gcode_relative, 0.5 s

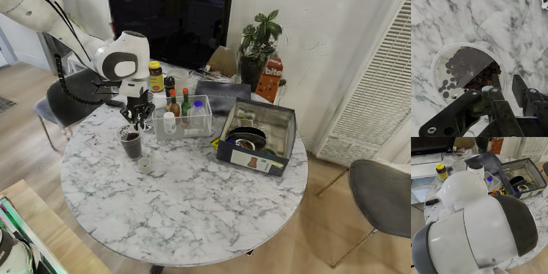R 528 125 129, -17 3 -99, 96 -23 -17, 22. Camera 131 -473 735, 59 41 -70, 59 -81 3

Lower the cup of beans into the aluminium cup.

G91 G1 X-0.4 Y-0.3 Z-1.6 A0.0 B0.0 C0.0 S19.2
